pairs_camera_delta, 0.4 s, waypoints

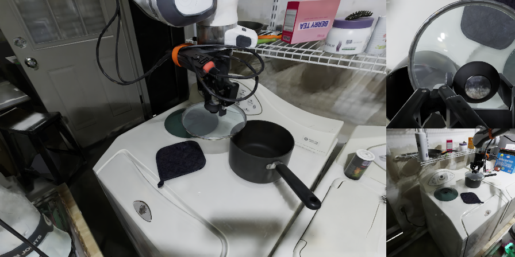R 61 -58 554, 5 78 62, -58 -49 66, 55. Camera 500, -6 -81 -58

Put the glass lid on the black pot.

position x=+125 y=+15 z=-18 rotation rx=-2.9 ry=+0.3 rz=-0.4 grip=-40
